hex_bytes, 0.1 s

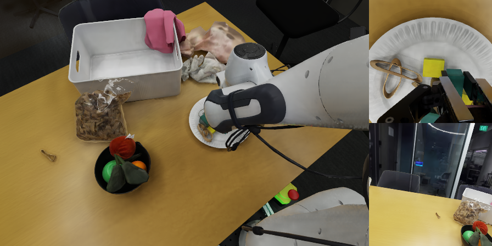R 147 721 394, 0 100 -1, -46 0 -89, 23. Camera 763, 0 87 49, 100 0 0

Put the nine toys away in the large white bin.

7867EA716800800800FFE
